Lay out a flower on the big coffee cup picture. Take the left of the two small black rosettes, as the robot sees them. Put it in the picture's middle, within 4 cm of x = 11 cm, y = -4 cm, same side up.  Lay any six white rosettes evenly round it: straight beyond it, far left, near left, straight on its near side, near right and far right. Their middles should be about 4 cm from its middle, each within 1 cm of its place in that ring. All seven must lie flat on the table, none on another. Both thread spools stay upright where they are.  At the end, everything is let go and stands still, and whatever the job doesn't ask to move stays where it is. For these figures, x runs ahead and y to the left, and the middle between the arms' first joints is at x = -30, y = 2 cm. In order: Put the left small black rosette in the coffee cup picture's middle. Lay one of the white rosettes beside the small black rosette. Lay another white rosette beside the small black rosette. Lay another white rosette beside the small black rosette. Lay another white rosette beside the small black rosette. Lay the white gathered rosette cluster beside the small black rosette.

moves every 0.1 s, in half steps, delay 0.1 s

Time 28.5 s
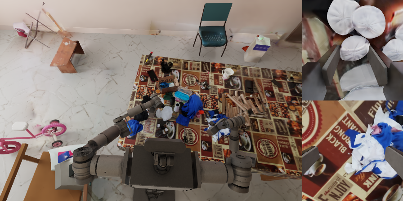C560 R626808362502596528580482558080e655797304 L510837406501600500528500596032e447766357

hold
L499488502
L498478506
L496448505
L496420505
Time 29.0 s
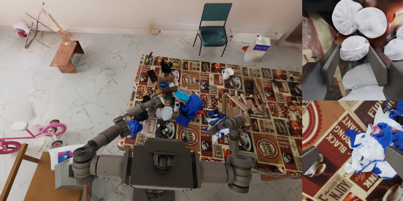C560 R626808362502596528580482558080e655797304 L509833405500600499528501596032e447764357

L500450506
L500486504
hold
hold
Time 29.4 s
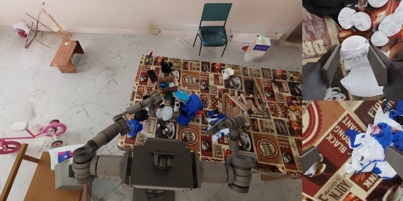C560 R626808362502596528580482558080e655797304 L510825406501600500528500596032e447762359

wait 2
L503502499500502500490e498502499
L506504490500512500490e500508496
L512506477500524500490e502516490
L519512465500534500490e505522487
L526516454498544499490e507526483
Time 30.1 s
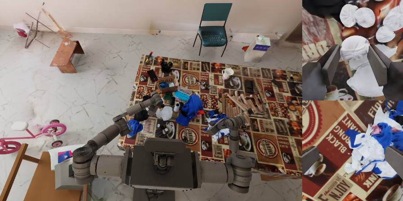C560 R626808362502596528580482558080e655797304 L510827403500600500540500592032e447764358

L527516446498550499490e508530480
L532514440499556497490e510534476
L534514434499560497490e511536474
L533514431499562497490e512534472
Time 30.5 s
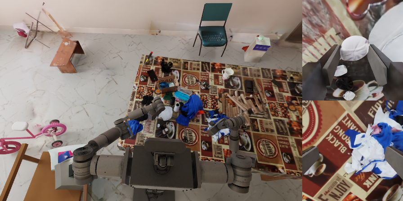C560 R626808362502596528580482558080e655797304 L516830392501600499573500568032e449770353

L532512429500564496490e510536470
L533508427500562496490e511534468
L532506429500558496490e513530469
L530502434500556496490e512528470
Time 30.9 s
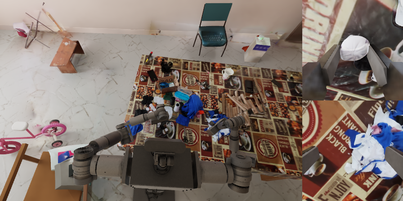C560 R626808362502596528580482558080e655797304 L523832376503600499598497520032e451777347

L525500439500550496490e512526472
L522500446500544494490e508522475
L518500456500536496490e504518480
L512500466499524497490e504512484
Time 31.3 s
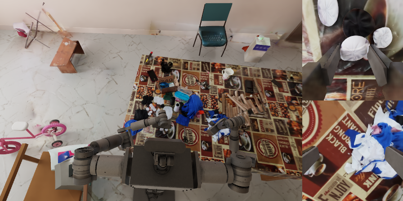C560 R626808362502596528580482558080e655797304 L527831366505600498599495489032e453782342

L508498482499514497490e502508490
L503500493e500504496
hold
hold
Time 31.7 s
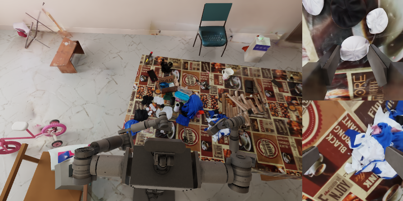C560 R626808362502596528580482558080e655797304 L529831362506600497598493479032e454783340

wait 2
L500510500
L502522501
L500524500
L498520499e501516481
